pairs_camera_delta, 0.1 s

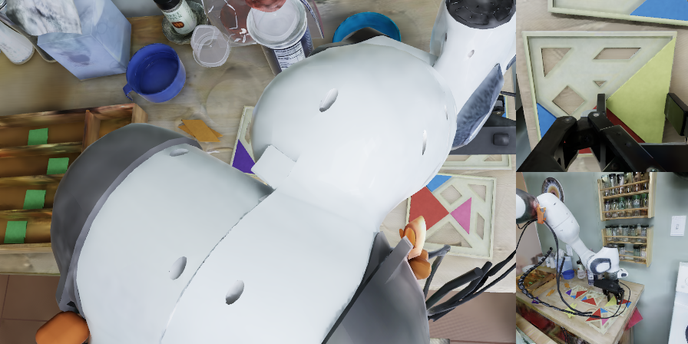R 305 -70 851, 23 30 93, -97 -1 24, 59. Camera 856, -23 -29 -93

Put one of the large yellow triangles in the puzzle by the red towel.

position x=+0 y=+0 z=+0 rotation rx=+0.1 ry=+0.0 rz=+0.1 grip=-10
